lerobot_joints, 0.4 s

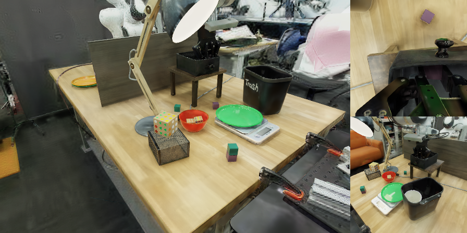R joints -4 34 -4 -94 -1 124 0, 661 -100 182, -7 -6 -100, 15 99 -7, 26. Camera 29 567 434, 69 -53 -49, -61 -79 -2
{"j1.pos": -3.7, "j2.pos": 33.8, "j3.pos": -4.4, "j4.pos": -94.3, "j5.pos": -1.2, "j6.pos": 124.2, "j7.pos": 0.4, "grip.pos": 30}

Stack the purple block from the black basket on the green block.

{"j1.pos": -3.8, "j2.pos": 33.3, "j3.pos": -4.3, "j4.pos": -93.3, "j5.pos": -1.0, "j6.pos": 122.3, "j7.pos": 0.1, "grip.pos": 0}
